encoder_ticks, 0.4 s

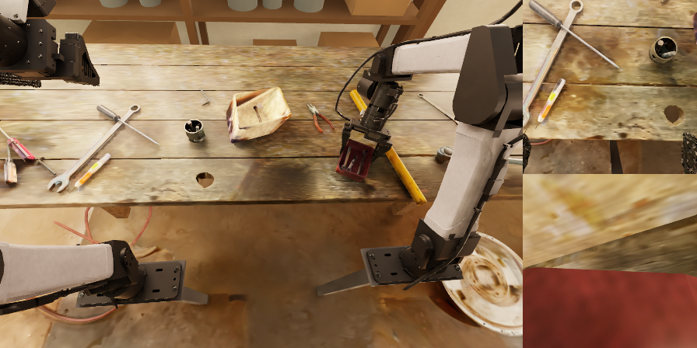R joints 3 122 86 -79 -14 27, 287 -251 38, -43 22 -88, -47 -88 0, 79. L joints 11 76 98 -84 7 10, 273 346 313, 46 -2 -89, -2 -100 1, 94. Camera -70 56 560, 51 -6 -86, -7 -100 3
2083,3435,3024,1149,1888,2357,79,2178,2917,3161,1091,2126,2165,94

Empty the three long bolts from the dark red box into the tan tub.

2185,3391,3143,1105,1956,2427,38,2178,2917,3161,1091,2126,2165,94
